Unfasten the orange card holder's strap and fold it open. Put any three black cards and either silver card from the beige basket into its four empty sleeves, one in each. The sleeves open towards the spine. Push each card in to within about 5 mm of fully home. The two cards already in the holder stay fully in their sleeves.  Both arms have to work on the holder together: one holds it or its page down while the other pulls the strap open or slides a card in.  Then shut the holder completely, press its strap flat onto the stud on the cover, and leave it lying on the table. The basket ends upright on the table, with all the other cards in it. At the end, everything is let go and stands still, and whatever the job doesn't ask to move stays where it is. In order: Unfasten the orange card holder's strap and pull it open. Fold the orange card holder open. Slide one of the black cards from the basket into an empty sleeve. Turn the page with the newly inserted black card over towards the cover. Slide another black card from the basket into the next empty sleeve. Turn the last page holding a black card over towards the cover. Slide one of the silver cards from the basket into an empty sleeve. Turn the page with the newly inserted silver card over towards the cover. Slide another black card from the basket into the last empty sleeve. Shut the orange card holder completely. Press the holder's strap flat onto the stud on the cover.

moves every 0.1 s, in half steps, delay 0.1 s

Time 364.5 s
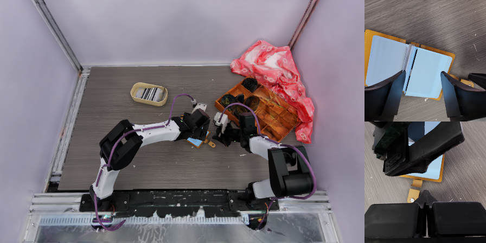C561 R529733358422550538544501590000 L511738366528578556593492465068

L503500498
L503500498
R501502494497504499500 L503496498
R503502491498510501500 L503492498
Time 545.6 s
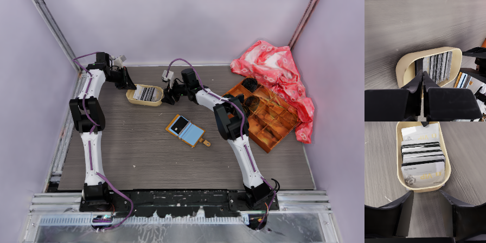C561 R469732416411538525528502596050 L435729428559570540579440487001

L500482496506500534500
L501484494505500537500
L500476493507500541500
L496470493510500541500
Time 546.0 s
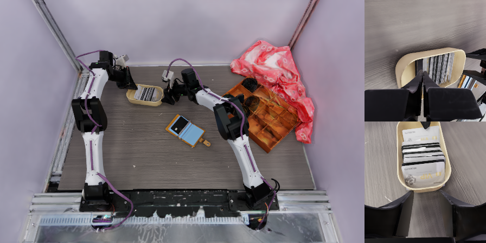C561 R469732416411538525528502596050 L437730428553575539584448486001

L488466493511498543500
L488468493509498544500
L490470495509498544500
L491470494509498544500
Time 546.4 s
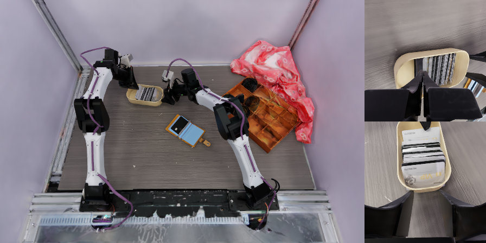C561 R469732416411538525528502596050 L438729427543580542590460485001

L491474494511498546500
L490476492511498546500
L492478491511498546500
L490482492509500544500
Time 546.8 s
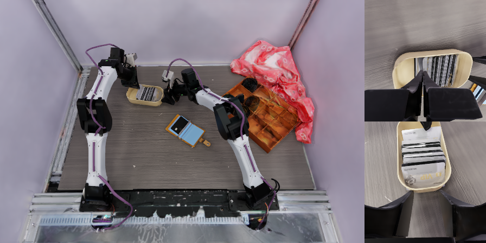C561 R469732416411538525528502596050 L439727427531584544595473483001

L490486492508500542500
L488488493507500541500
L486490493506498534500
L483492492504498528500
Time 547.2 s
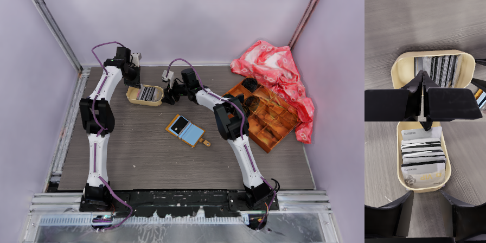C561 R469732416411538525528502596050 L441727427522586547597485482001

L481492493502498522500
L480494491503498519500
L481494493502498518500
L481494493502498518500
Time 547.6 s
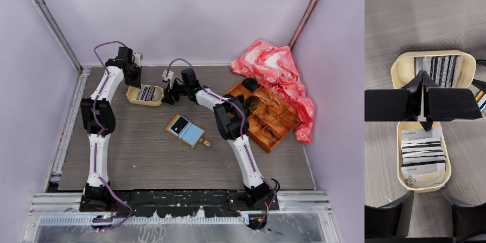C561 R469732416411538525528502596050 L441727427520585548597487482001

L481494493501498516500
L481494493500498514500
L483494492499498510500
L487496494499498506500
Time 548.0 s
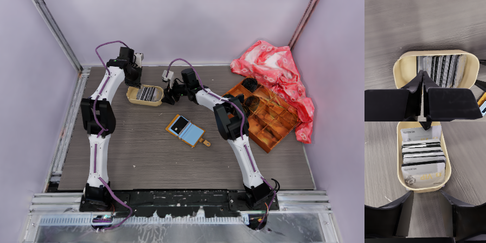C561 R469732416411538525528502596050 L439726427515586549598493481001

L491496494
L495496496
L498496497
hold
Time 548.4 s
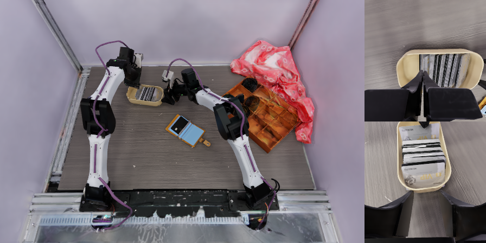C561 R469732416411538525528502596050 L438726426513587548598495482001

hold
hold
hold
L501498502
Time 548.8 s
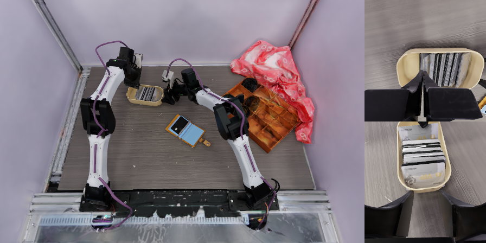C561 R469732416411538525528502596050 L438726426513587548598495482001

L502498503
L502498503
L504498502
L504498502
L506496501
L508496502
L510496501
L510494501
L513494501
L516494499
L519494500
L521494499
L519494500
L517494501
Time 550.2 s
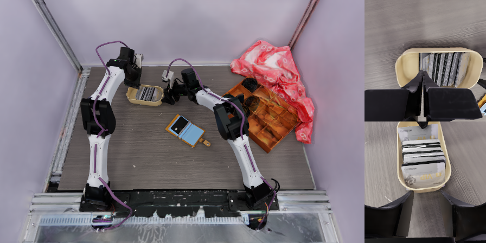C561 R469732416411538525528502596050 L439726426513587547598495482001

L514494500
L514494500
L514494500
L514494500
L511494502
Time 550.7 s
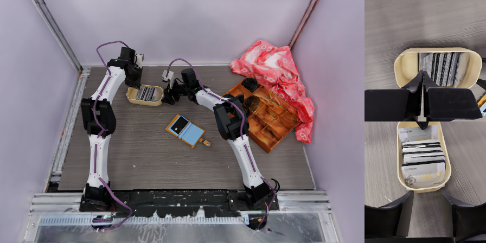C561 R469732416411538525528502596050 L440726426513587548598495482001

L507494503
L505494504
L505494504
L504494502
L505494504
L504494502
L504494502
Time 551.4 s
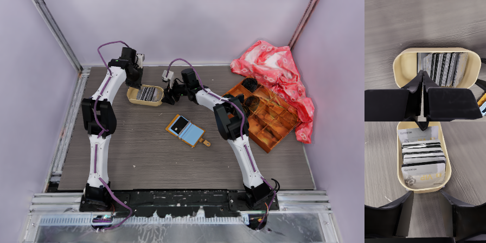C561 R469732416411538525528502596050 L440726425513587548598495483001

L502496503
L502496503
L502496503
L502498503
hold
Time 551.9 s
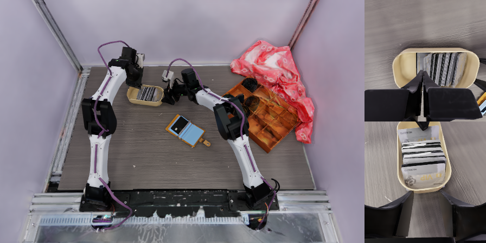C561 R469732416411538525528502596050 L441726426513587548598495483001

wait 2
L498498501501500509500
L498496501504500517500
L497496502505500523500
L490502499505500530500
L484504501505500533500
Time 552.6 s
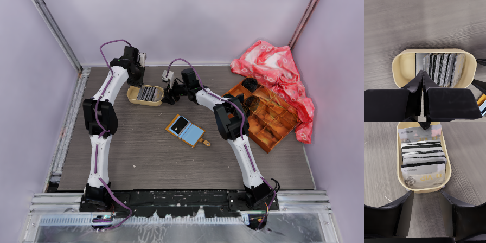C561 R469732416411538525528502596050 L442724426509586550598500482001

L479504501504500536500
L475504502505498537500
L472504501506498539500
L469512501504498540500
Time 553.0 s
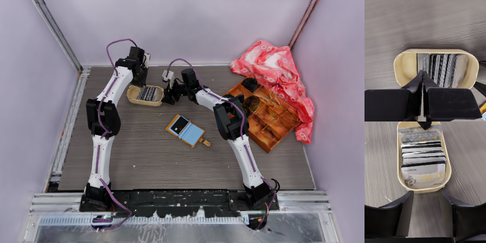C561 R469732416411538525528502596050 L443723426499585552597512481001

L468516502504498540500
L468520502503496531500
L466526503502496525500
L466528503500494519500
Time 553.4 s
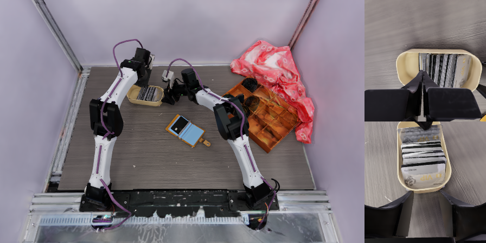C561 R469732416411538525528502596050 L443724426492584554596522480001

L466526503499496517500
L469522503501496516500
L468522502500496514500
L469522501498496516500
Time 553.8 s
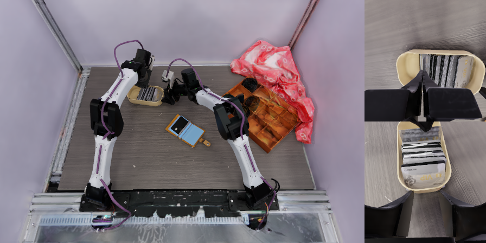C561 R469732416411538525528502596050 L443725426491583555595523481001

L468518499498496516500
L468518499498496516500
L468518499498496516500
L473518499499496513500
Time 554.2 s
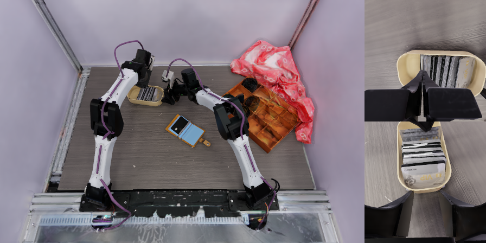C561 R469732416411538525528502596050 L442725427489583555595525481001

L476518496497496509500
L482518495495496508500
L488518493493498504500
L493516493494500502500
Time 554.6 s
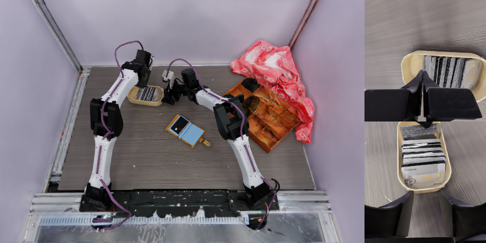C561 R469732416411538525528502596050 L440725427485581556594529482001

L497516492
L500516493
L500516493
L500516493
L500516493
L500514493
L500514493
L500514493
L498514494
L498514494
L498512494
L498512494
L498512494
L500512496
L499510498
L498510497
L498510497
L501510497
L498510497
L498510497
L501510497
L499510498
L499510498
L501514497496500498514
L501516497496500493508
L501520497495500484506
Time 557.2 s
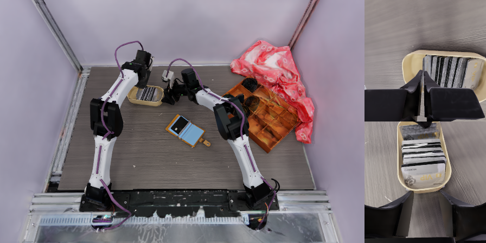C561 R469732416411538525528502596050 L439728424485584552594529480011

L506498513504498476500
L510472527512498471500
L516462535514496467500
L520458537516498466500
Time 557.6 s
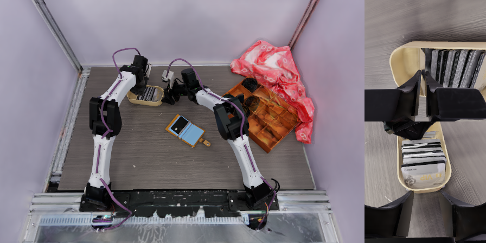C561 R469732416411538525528502596050 L437735421491589544596520479009

L521456536517498463500
L526456536515498461500
L527456535515498461500
L529454534515498469500
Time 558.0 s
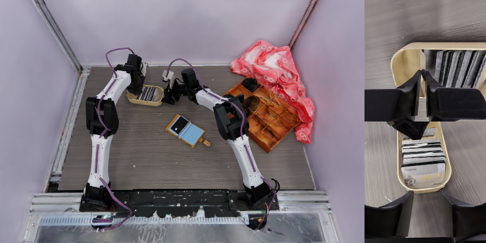C561 R469732416411538525528502596050 L436736422502591542598507481009

L531454533516500477500
L531452533518500484500
L528452532518500488500
L525452534520500490500
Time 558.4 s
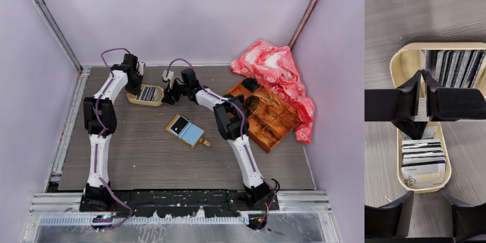C561 R469732416411538525528502596050 L437736422507591541598500482009

L522452534519500492500
L517454534520500494500
L513454535518500495500
L511460528517500496500
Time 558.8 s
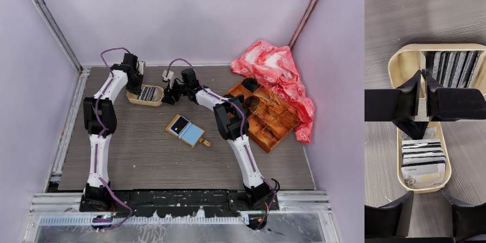C561 R469732416411538525528502596050 L438734423509590543598498482009

L509466521513500499500
L507480510507500500500
L503486501
L502486499
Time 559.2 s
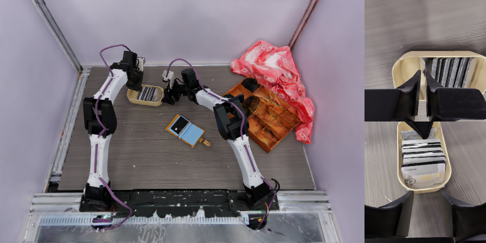C561 R469732416411538525528502596050 L439732426510587548598498482009

L499488498
L497488499
L497488499
L497490499
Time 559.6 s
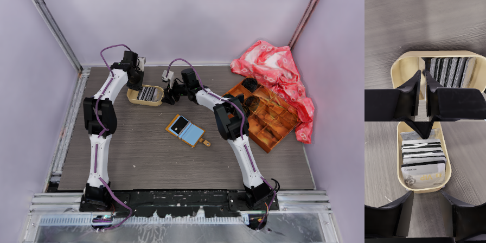C561 R469732416411538525528502596050 L440731426511587548598498482009

L496496498
L496500498
L498502497
L498504497
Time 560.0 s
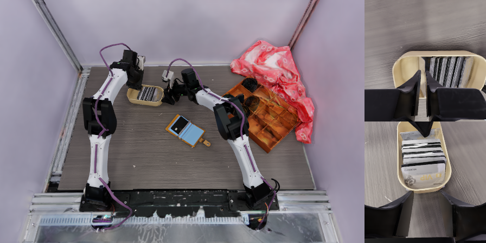C561 R469732416411538525528502596050 L440730426511587549598498482009

L498504497
L498504497
L498504497
L498504497
L499504498
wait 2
L496502500
L491500501
L485500503
L481500503
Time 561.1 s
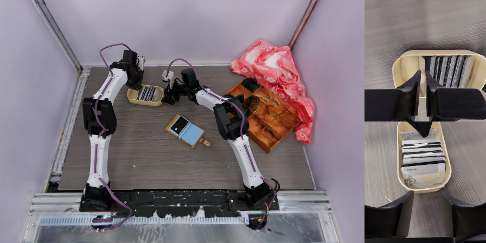C561 R469732416411538525528502596050 L439730426510587548598498482009

L477502505
L477504505
L473506506
L471510507
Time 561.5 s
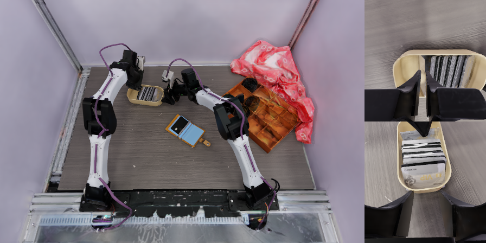C561 R469732416411538525528502596050 L439730426510587548598498482009

L476514506
L482518505
L486518504
L488518503
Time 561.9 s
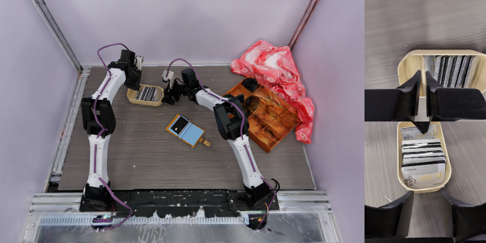C561 R469732416411538525528502596050 L437730426510587548598499483009

L489518505
L489516505
L489516505
L489516505
L491514504
L494512502
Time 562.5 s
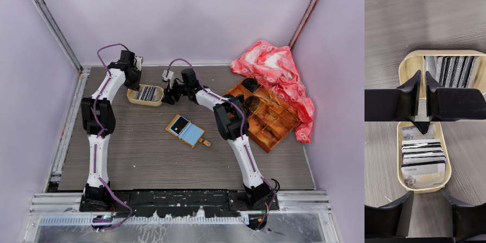C561 R469732416411538525528502596050 L435731426509587548598499483009

L499506503
L504506500
L504504500
L504504500
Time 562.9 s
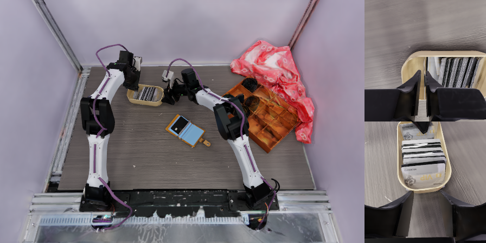C561 R469732416411538525528502596050 L435731427510587549598499482009

L503504498
L502504499
L502504499
L502504499
L502504499
L502504499
L502504499
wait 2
L499504498500500500495
L499504498500500500495
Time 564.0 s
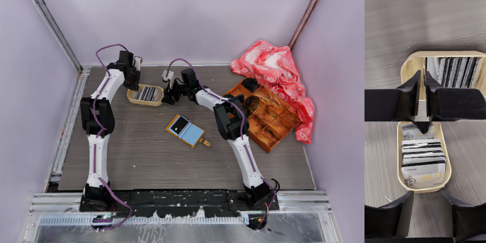C561 R469732416411538525528502596050 L435731427510587549598498482006

L499504498500500500495
hold
hold
hold
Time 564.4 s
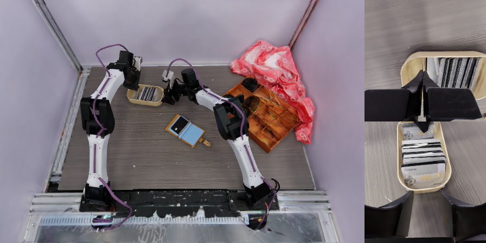C561 R469732416411538525528502596050 L435732427510586549598498482001

L500504496
L500504496
L500502496
L500502496
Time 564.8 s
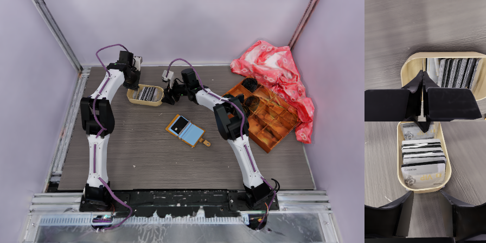C561 R469732416411538525528502596050 L435732427510586550598498482001

L500502496
L500502496
L500502496
L500502496
L500502496
L500502496
L498502497
L500502496
L498502497
L500502496
L500502496
L500492496
L500480496
L498466497
L499452498
L500440504
L501434513
L501434513511500498500
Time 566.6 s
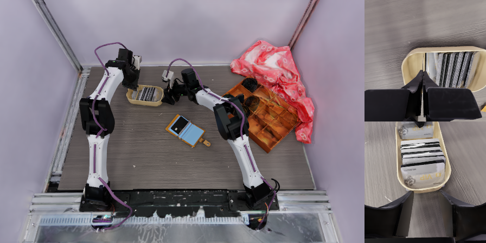C561 R469732416411538525528502596050 L435726425510588547598498482001

L501438513512500497500
L501442509517500496500
L502426511523500495500
L503414508530500495500
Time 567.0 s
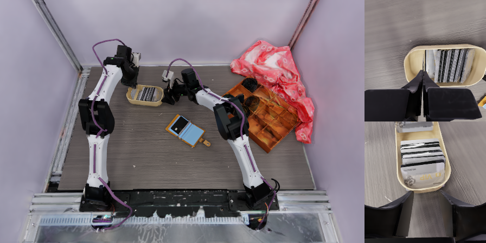C561 R469732416411538525528502596050 L435724423510588546598498482001

L503396515538500492500
L504402524539500494500
L504414536534500494500
L504432543530500495500
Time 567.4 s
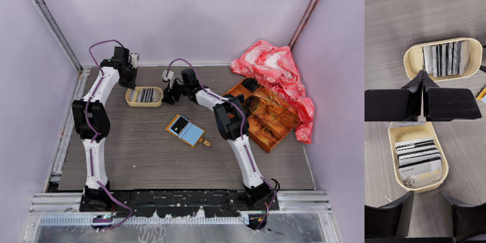C561 R469732416411538525528502596050 L434717420511585551598498482001

L504448540526500495500
L504452536523500495500
L503454534521500496500
L502456529519500497500
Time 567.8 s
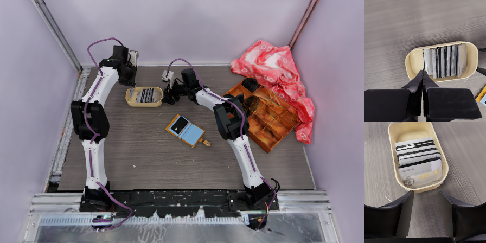C561 R469732416411538525528502596050 L435716423512583554598498482001

L501460523515500497500
L501464516513500499500
L499470510509500499500
L499482506
